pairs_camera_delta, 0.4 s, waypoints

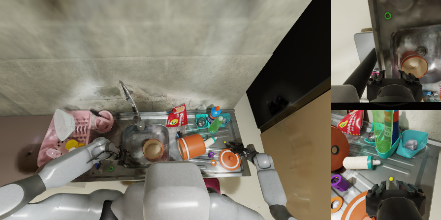R 480 259 1244, -33 -13 94, 86 -45 24, 33. L -216 320 1013, 28 50 82, 4 -86 51, 42. Camera 1378, 1 -47 -88

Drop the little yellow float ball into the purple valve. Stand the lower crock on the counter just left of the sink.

R: position x=+1 y=-1 z=+2 rotation rx=-0.4 ry=+0.0 rz=+0.6 grip=-1 | L: position x=+36 y=+8 z=+113 rotation rx=+5.8 ry=+4.7 rz=+26.6 grip=-1
